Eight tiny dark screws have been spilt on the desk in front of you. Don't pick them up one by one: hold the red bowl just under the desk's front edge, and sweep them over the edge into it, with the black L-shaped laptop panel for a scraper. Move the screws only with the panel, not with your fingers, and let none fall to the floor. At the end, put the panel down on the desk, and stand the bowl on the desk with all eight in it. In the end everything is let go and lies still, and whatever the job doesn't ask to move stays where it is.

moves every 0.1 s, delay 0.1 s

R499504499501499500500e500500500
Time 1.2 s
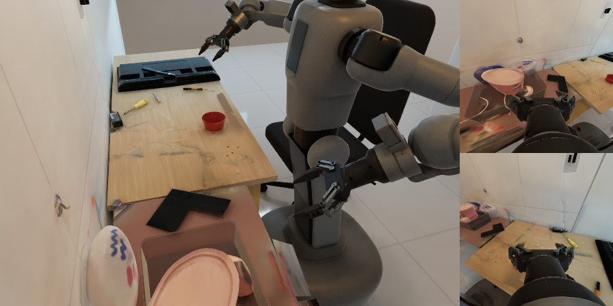C535 R473621590435558451441502581103e610593622 L532624376420559513515499599104e668591415

R498516497504497501500e499498501
R498532493507494503500e499497502
R502547488509490504500e498495503
R507556479511486504500e497494504
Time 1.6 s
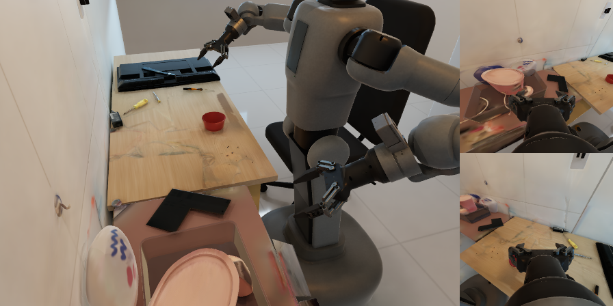C535 R472629589436559451436493576103e610592623 L532624376420559513515499599104e668591415

R514560472510483504500e495493505
R523559464508481504500e495493505
R531557460507480504500e496493504
R537549457504479504500e496494504
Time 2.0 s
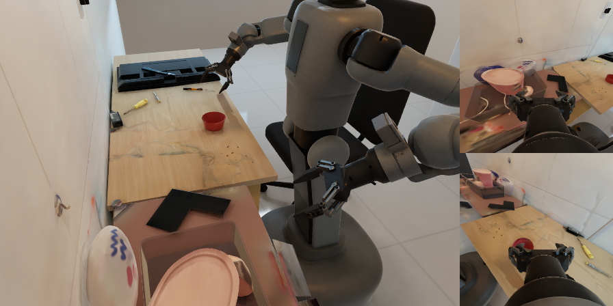C535 R478653576444562445420477555103e609590624 L532624376420559513515499599104e668591415

R538539459502481503500e496495504
R533528469501486502500e497496503
R522516480499491501500e498497502
R510506491499496500500e498499501
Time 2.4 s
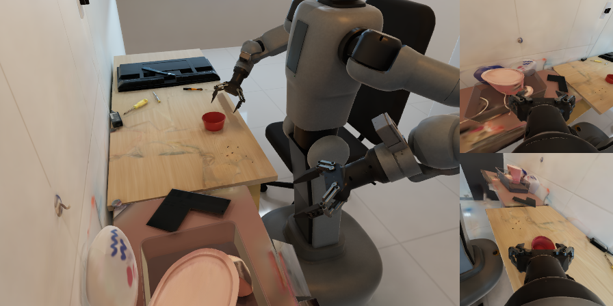C535 R492667562455561435410471534103e608588625 L532624376420559513515499599104e668591415

R502503500
hold
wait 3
L497500501e499499497
L487502502499502500500e495494488
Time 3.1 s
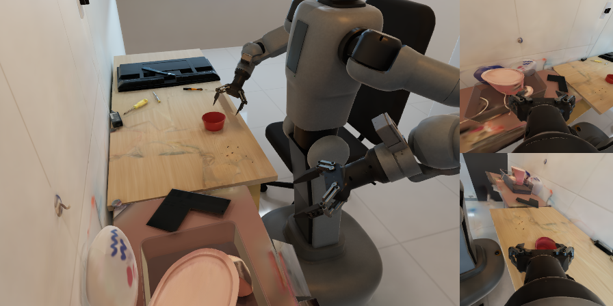C535 R493668560457561434410471532103e607588626 L532624376420559513515500599104e667591414

L473505506497505501500e490488474
L462508511497507501500e484483464
L453512517497507501500e476479456
L446517524498508501500e467476450
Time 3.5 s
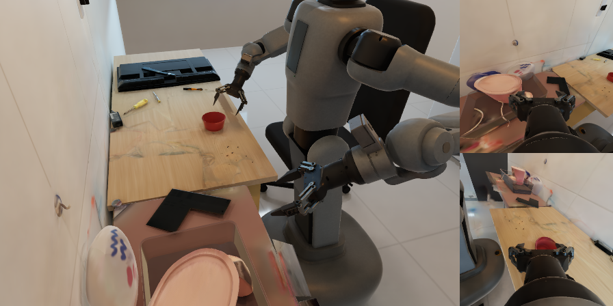C535 R493668560457561434410471532103e607588626 L519625379420558516522504598104e661586403

L443523534499508501500e458475447
L443529542500508500500e448476447
L446536550502507499500e439478449
L452542555503505498500e432482454
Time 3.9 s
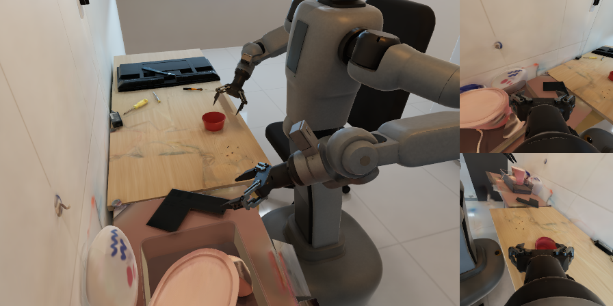C535 R493668560457561434410471532103e607588626 L494634394420556523532506595104e643576382

L461549558503504497500e427486461
L471552560503502495500e424491469
L482556557503501493500e424497478
L491554555503500493500e428502486
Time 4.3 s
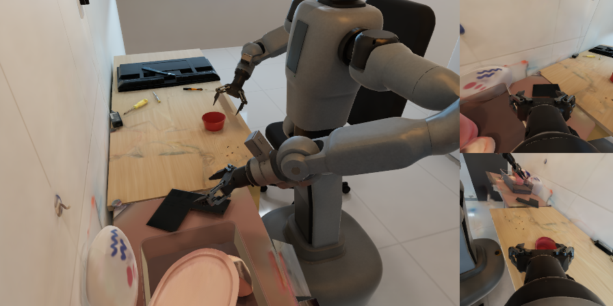C535 R493668560457561434410471532103e607588626 L479650414423557528535502594104e616571368

L499551546501499493500e434503493
L505545540500499493500e442505498
L509539532500499494500e453506501
L508529522499499495500e466506503
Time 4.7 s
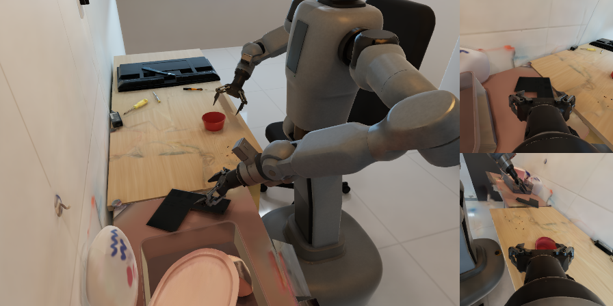C535 R493668560457561434410471532103e607588626 L477672435429564528534496594104e587572364

L506518512499500497500e480504502
L503507505e493501501
L502503499
hold
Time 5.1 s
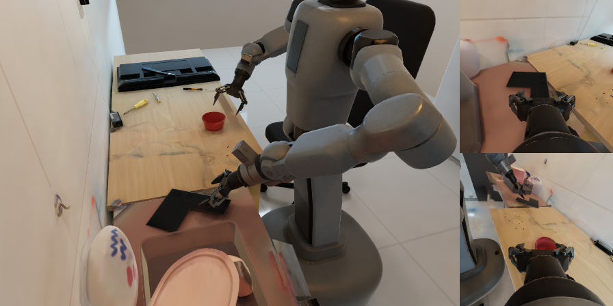C535 R493668560457561434410471532103e607588626 L479678440431567528533495594104e579574365

hold
hold
R500501499500500500485 L501502499
R500503498500500500485 L501504499
R499503497500500500489 L501505499
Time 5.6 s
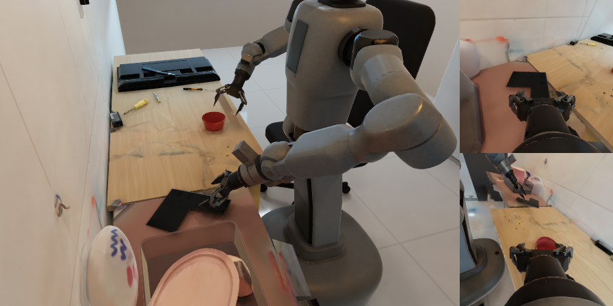C535 R493668560457561433410471532095e607588626 L479679440431567528533495594104e579574365

R499503497 L501504500
R499503498 L501503501e492494501
R499503499500500500485 L501503501500500499492e490493501
R499503499500500500485 L500502500500500500492
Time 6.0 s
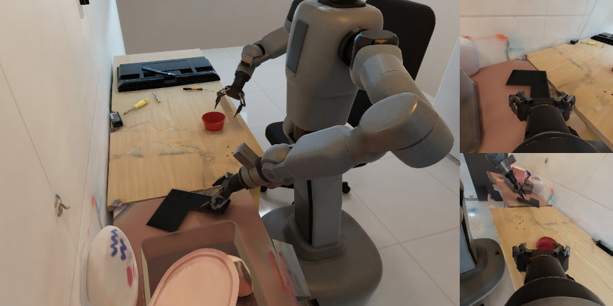C535 R493670559457561433410472532087e607588626 L480680440431567528533495594103e578573365

R499504498500500500489 L500502499500500500494
R499504498 L501504499
R498502499 L501503500
R498502499500501500485 L502504501
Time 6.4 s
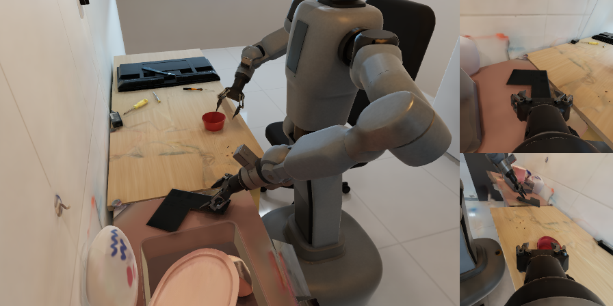C535 R493671559458561433409472532074e606589626 L480681439431567527533495594097e576573365

R499503498501501500485 L501504502e492497501
R500504498500500500490 L501504501e491497501
R499503497 L500503500
R498502499
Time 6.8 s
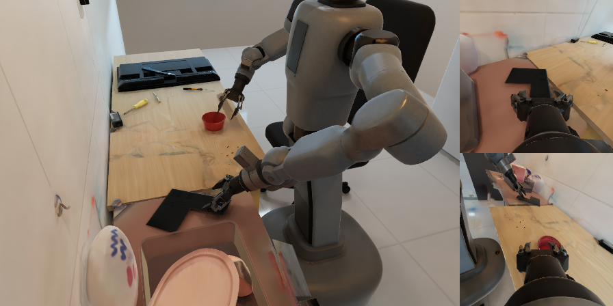C535 R493673558458562434409472532060e605589626 L481683440431567528533495594097e574572365

R499502499500500500485 L500502500500500500492
R499503499500500500485 L500503500500500500492
R499504499500500500489 L501505501500500500494
R499504499 L501505501
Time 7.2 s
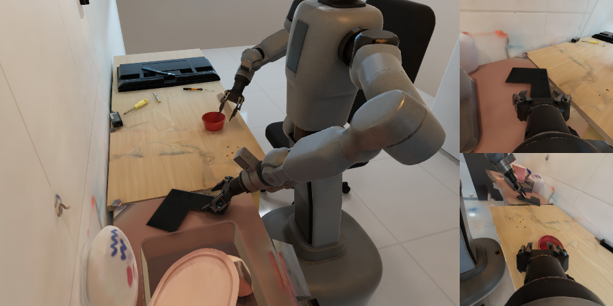C535 R493674558458562433409472532047e605590627 L481684440431567528533495594090e574572365

R499504499 L501505500
R498504500 L500504500e491497502
R498502500 L500503500e491496502
R499502500 L499502500
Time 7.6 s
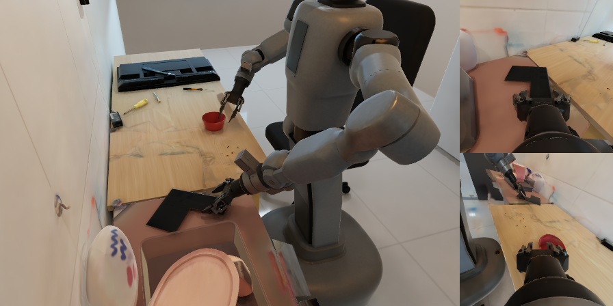C535 R493676558458562433409472532045e604591627 L481685440431567528533494594089e572573366

R499503500 L499504500
R499503500 L500504500
R499503500 L500504500
R499503499 L500504500
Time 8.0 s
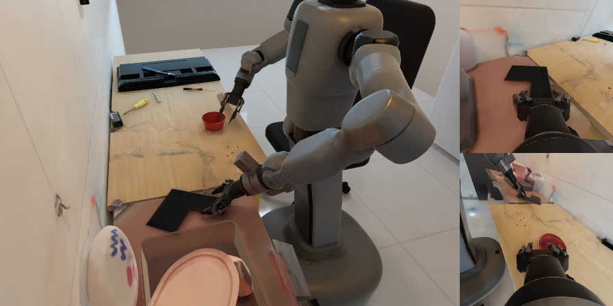C535 R493677558458562434409472532045e604591627 L481686440431567528533495594089e570573366

R499502500 L500503501
R499502500 L500503501
R498504500 L500504501e491498502
R499503500 L500503500e491497502
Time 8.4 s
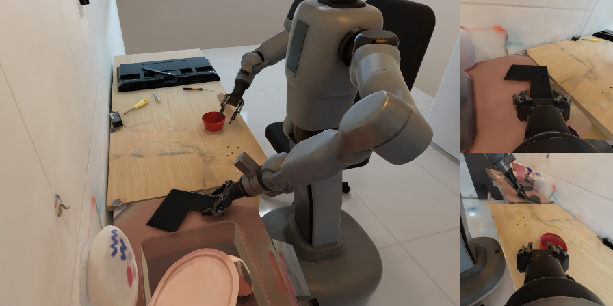C535 R493678558458562434409472532045e603592627 L481688440431567528533495594089e569573366

R499502500 L499503499
R499503500 L499504499
R499503500 L500504500
R500500500 L500500500
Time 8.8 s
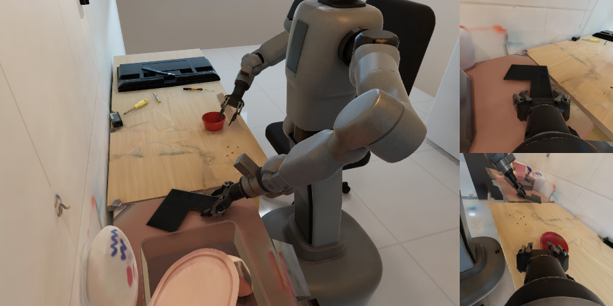C535 R493680558458562433409472532045e603592627 L480688440431566528533495594089e567573367

R500500500 L500500500500500500500
hold
hold
R500500500500500500484 L500498500
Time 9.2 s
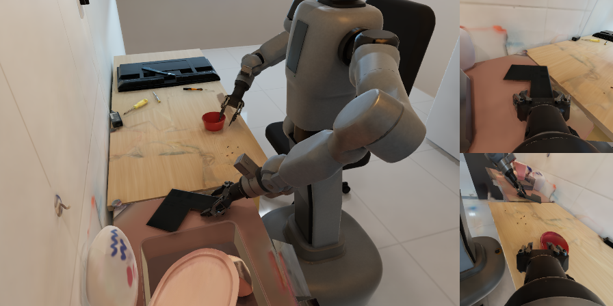C535 R493680558458562433409472531045e603592627 L480688440431566528533495594089e567572367

R500500500500500500484 L500495500
R500500500500500500479 L500495501500500500495
R500500500500500500487 L500498501500500500495
R500500500500500500492 L500499501
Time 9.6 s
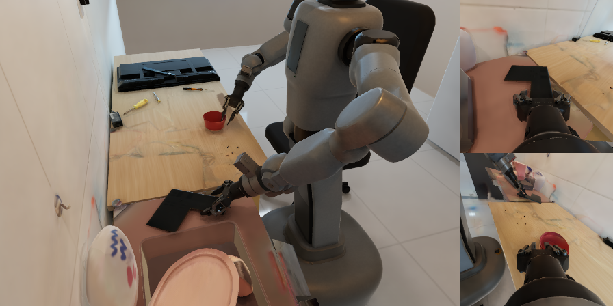C535 R493680558458562433409472531025e603592627 L480687440431567528533495594087e568572367

hold
hold
hold
hold
R500500500500500500480 L500500500500500500460
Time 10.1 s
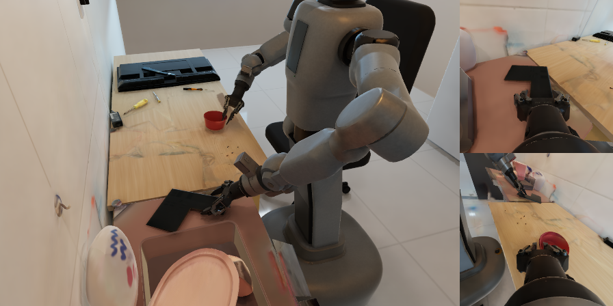C535 R493680558458562433409472531020e603592627 L480687440431567528533495594085e568572367

R500500500500500500480 L500500500500500500460
R500500500500500500489 L500500500500500500460
R500500500500500500493 L500500500500500500460
R500500500500500500493 L500500500500500500460
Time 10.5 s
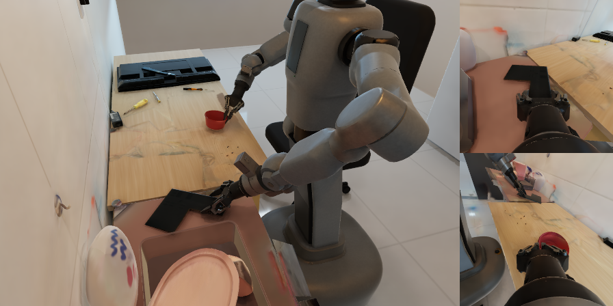C535 R493680558458561433409472531008e603592627 L480687440431567528533495594075e568572367

R500500500500500500493
R500494500 L500494500
R500488500 L500488500
R499478499 L499479501
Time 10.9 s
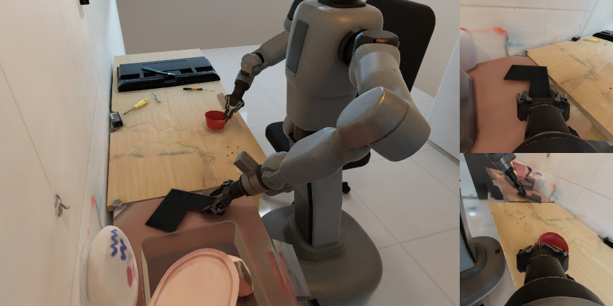C535 R494679558458562434409472531008e603592627 L480687440431567527533495594075e568572367

R499473499 L500474501
R499481498 L500481502
R500493498 L500493502
R500498499
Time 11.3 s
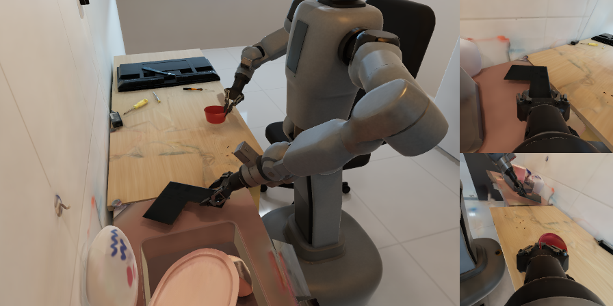C535 R493672558458562434409472531006e605589626 L480679440431567527532495594075e573568365

hold
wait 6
R505501500503498499494 L499500507500505501490
R511502501507495498494 L499500513500509501490
R513501501508493498494 L497501513500510501490
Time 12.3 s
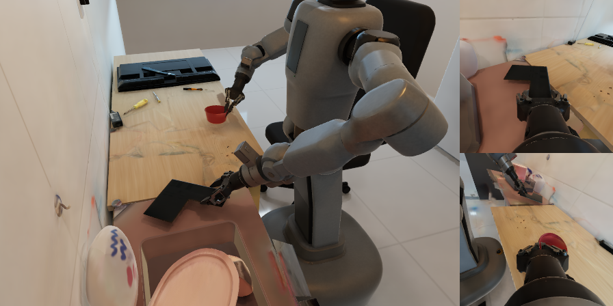C535 R495672558460564435408472529006e605588627 L480679442432566531537495593075e573568366

R510500501506495499494 L497501510499508501490
R509501500503496500494 L498502509499508501490
R511501499501496500494 L499501513499510502490
R511501500500496500494 L497501513499510502490
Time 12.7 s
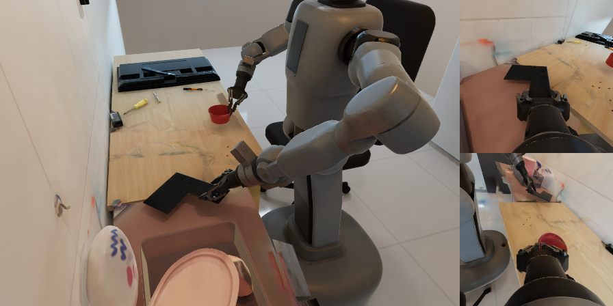C535 R498672558465569437406472521006e605585628 L480679447435565539548495588075e570567366

R509500500500497500494 L497501511500508501490
R509501501500497500494 L497501510499508501490
R511501501500496500494 L497500512499509502490
R511502501500496500494 L497500514500510502490
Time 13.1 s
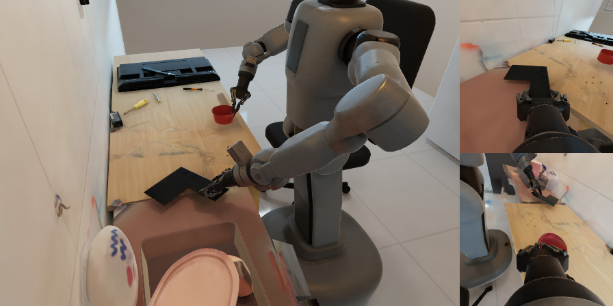C535 R503672557469569434405472515006e606583627 L479679452440564548560497580075e566567367

R509502502 L497501511500508501490
R509502502501498500494 L497501510499508501490
R511502501500496500494 L497500513499510502490
R511501500500496500494 L495500514499510502490
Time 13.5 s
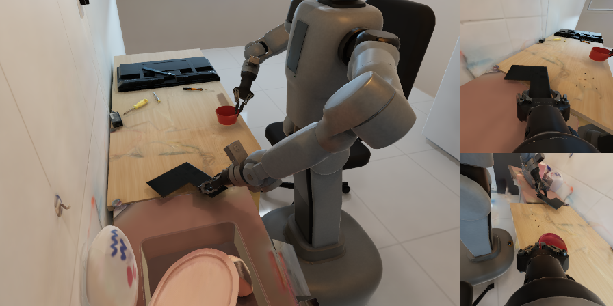C535 R507672558472569433405471511006e607582627 L479680458446564555571498571075e561566369

R509502502501497500494 L495500511500507501490
R509501501500497500494 L496499512500508502490
R510500500500496500494 L498501513499510502490
R511501501500496500494 L497501515499510502490
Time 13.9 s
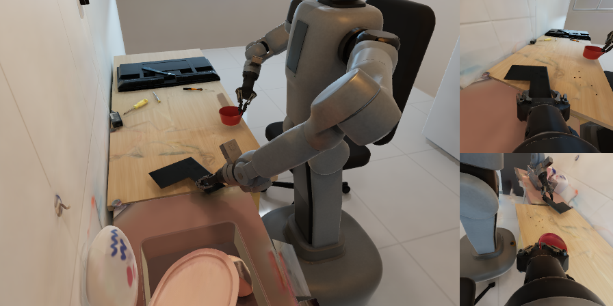C535 R511672557475569432404471506006e608581627 L479680463453563561579500561075e556566371

R509502501 L496500511500508501490
R509502502500498500494 L497500512500508501490
R511502501500496500494 L496501513500509502490
R512502502501496500494 L497500515500510502490
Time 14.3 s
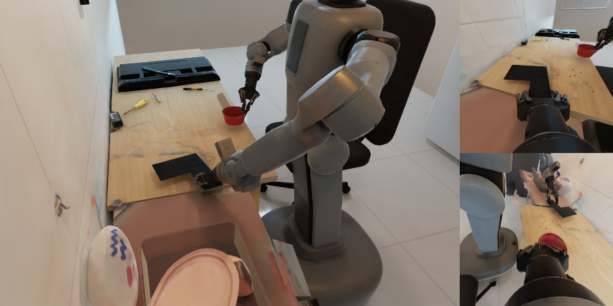C535 R515672557478568430404471501006e609579626 L478681468460563567587502550075e550566374

R509502502501497499494 L496501511499508501490
R509501501500497500494 L496500512499508501490
R510500500500496500494 L497500514500510502490
R512502501500497500494 L497500515500510502490
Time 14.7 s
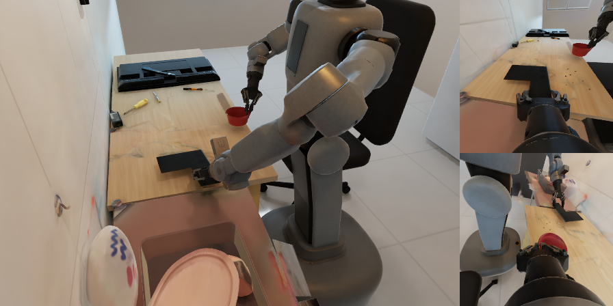C535 R519673557482569430404471496006e610578626 L478681474469563571592503538075e544566377

R509501501500497500494 L496501511500508501490
R509501500500497500494 L496500512500508502490
R510502500500496500494 L496501513499509502490
R512502501500496500494 L497501515500510501490
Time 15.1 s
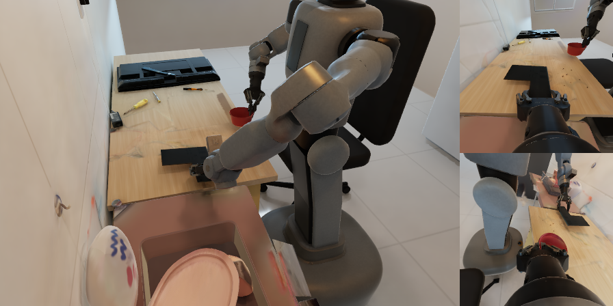C535 R523673557485569429405471492006e611577626 L477681479477562575597505526075e539567381

R510502501 L496500512500508502490
R510502501500497499494 L496501511499508502490
R511501500500496499494 L498500514500510501490
R512502501500496500494 L496500516500510502490
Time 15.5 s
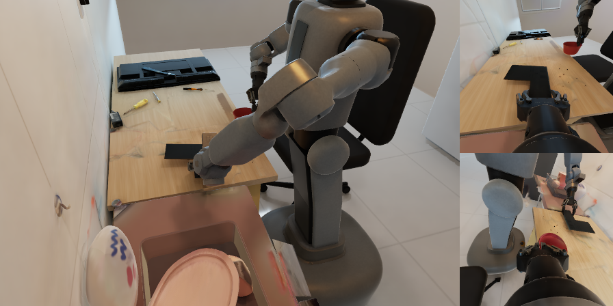C535 R527673557489569428405471487006e611576625 L477682484486562577599506512075e533567386

R509502501500497500494 L496501511500507502490
R509502501500497500494 L497501512500508501490
R511502501500496500494 L497501514500510501490
R513502501501496499494 L496500516500510502490
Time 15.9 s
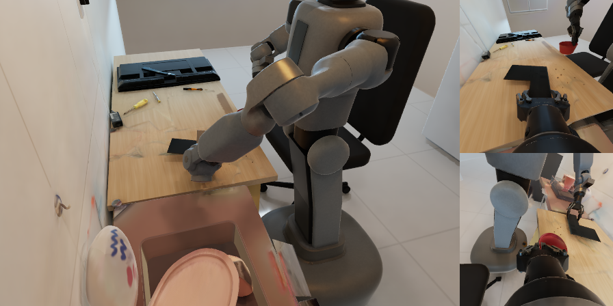C535 R531673557493568427406471482006e611575625 L477682489496562578600508499075e527568391

R510502501 L496501511500508502490
R509501500500497500494e506502496 L497501512500508502490
R511501500500496500494e505502496 L496501514499509502490
R510501500500496501494 L496500516500510501490
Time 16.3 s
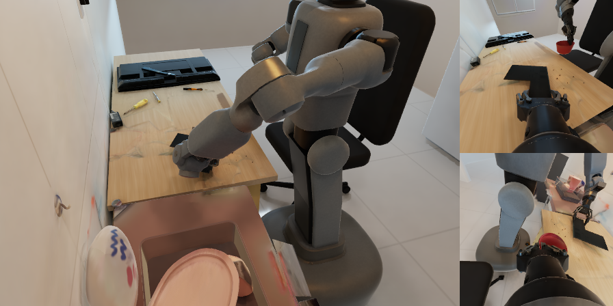C535 R535674557497569428407472477006e612574625 L476683494505563578598510486075e522570397

R509501499499497500494 L496500512500508501490
R510501499499497499494 L496501512500507502490
R511501500500497500494 L497500514500509502490
R511502501501496500494 L497500515500510501490
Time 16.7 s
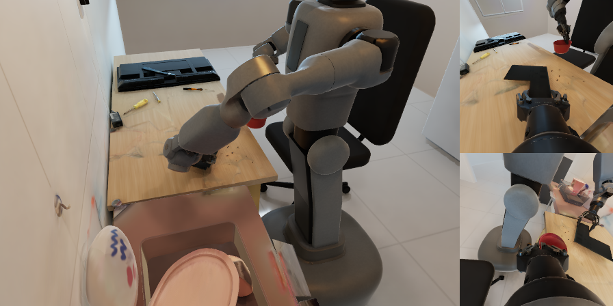C535 R538674557499568427408471474006e613574624 L475683499512563576596511475075e518571402

R510501500500497500494 L495500513500508501490
R509500499500497500494 L495501511500506502490e496513509
R509501499500497499494 L497501511500506502490e497514506
R508501499 L498500511500506501490
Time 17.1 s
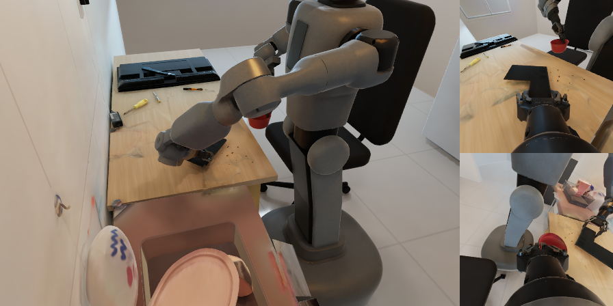C535 R542674557503569428409471469006e614573624 L475683504522564574591513461075e514575409

R507501500500498500494 L497499510500506501490
R507501500500498500494 L497499509501505501490
R507501499499498500494 L497500508500504501490e498511506
R506501499 L498501507e500512503
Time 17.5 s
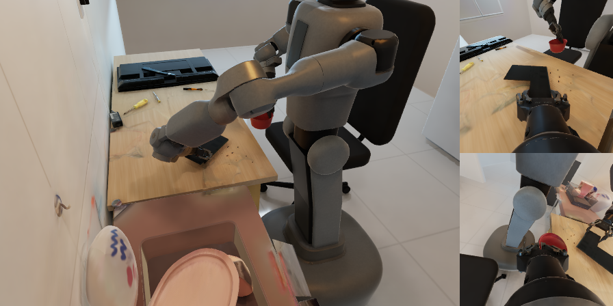C535 R544674557505569428410471466006e614572623 L475683507527565571588514454075e512578413

R505501500500499500494 L498499508501502500490
R504501501e497496502 L500500506501503500490
R504501500500498500494e496495503 L498499507501503501490
R505500500 L498500506500503501490
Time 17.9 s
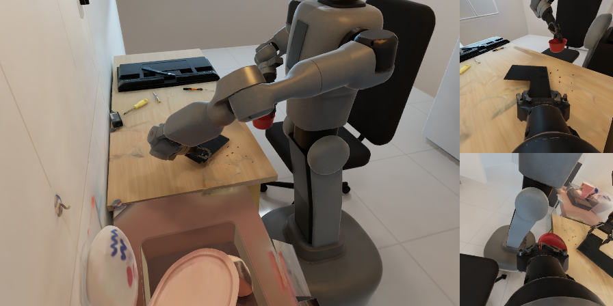C535 R546674557506569428411471465006e614572623 L475683509530564570586514451075e512581415

R504500500 L499500507500504500490
R504501500500498500494 L499500507500504500490e499511505
R504501500 L498500507e500511503
R504501500 L498499507501502500490
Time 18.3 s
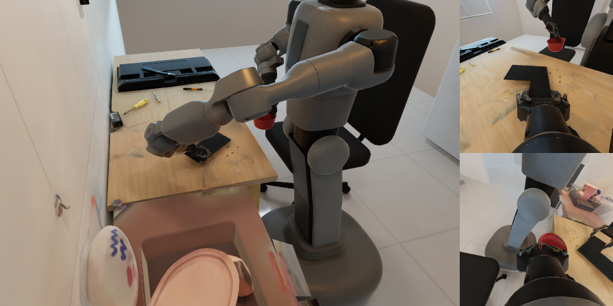C535 R547674557507569428412471463006e614571624 L474684511533565568583514446075e511583418

R505501500500499499494 L499500505500503501490
R505500500e496495503 L498499507500503501490
R505500499500498500494 L498499507501503501490
R504500499 L498499506e500509504
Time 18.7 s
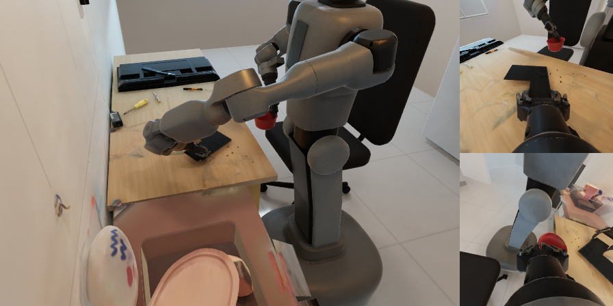C535 R549675557509569428412472462006e613570624 L474684513536565567580515442075e510585420

R501500499 L499500503e501508500
L499499502
hold
hold
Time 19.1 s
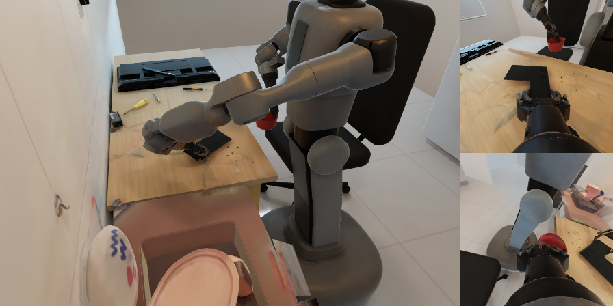C535 R549675557509569428412471461006e613570624 L474684514536565567580516442075e510586421

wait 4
L501501501
L502502503499501499490
L503502504
L503501505
L503502504
L504502505
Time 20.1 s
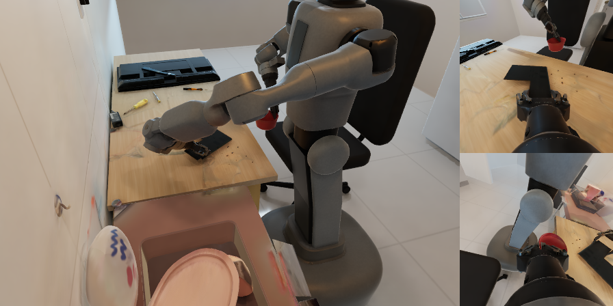C535 R549675557509569428413471461006e613570624 L475684515537565566580514441075e510587422

L504502505e502506499
L504502505e501507500
L504501505
L504501504
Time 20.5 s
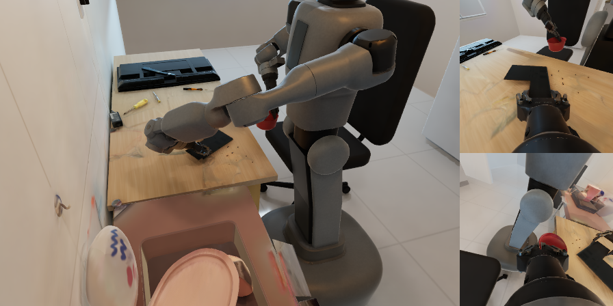C535 R549675557509569428413471461006e613570624 L476685517537565566579514441075e510588422

L503501504
L502503502
L501504501
L501504501
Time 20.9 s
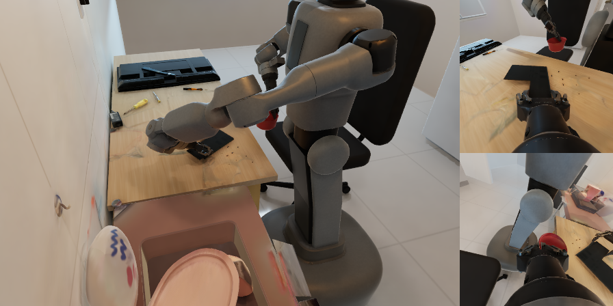C535 R549675557509569428413471461006e613570624 L476686517537565566580514441075e510589422

L501504501
L500505501
L501505501
L501505500
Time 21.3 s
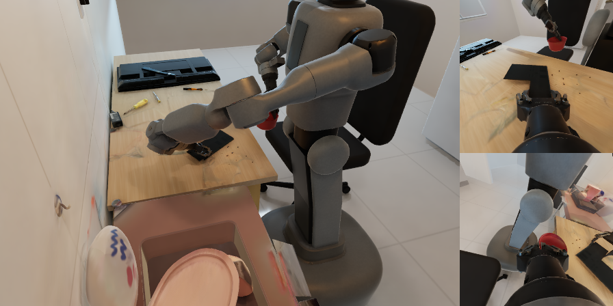C535 R549675557509569428413471461006e613570624 L476687518537565566580515441075e510590422

L501506499
L501506499
L500500500
hold
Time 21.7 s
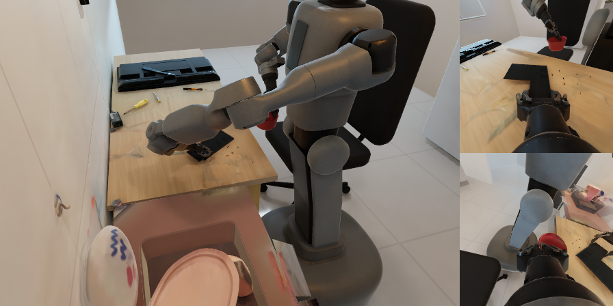C535 R549675557509569428413471461006e613570624 L476687518537565567579515441075e510590423

L501500500
hold
hold
hold
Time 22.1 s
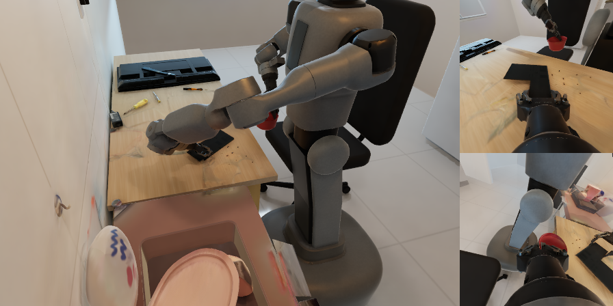C535 R549675557509569428413471461006e613570624 L476687518537565566579514441075e510590422

R501504496 L502501497501501500490
R502509492 L504501495501502501490
R502508492 L504502494
R501507492 L506502494499503500490
R502509491e494503504 L508502492499504500490
